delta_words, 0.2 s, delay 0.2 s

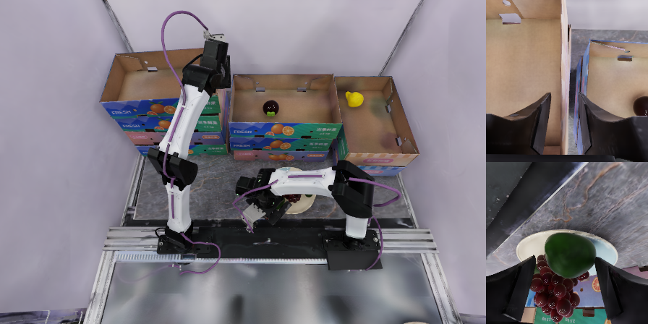R 84 893 326, 12 99 5, -71 5 70, 83. L -114 609 677, -4 56 82, 100 3 3, 36. Camera 955, -4 87 49, 100 5 0

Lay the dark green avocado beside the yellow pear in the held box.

R right 5 down 23 away 13 tipleft 1 open 1 L left 1 down 1 near 2 tipnear 1 tipright 2 close 1
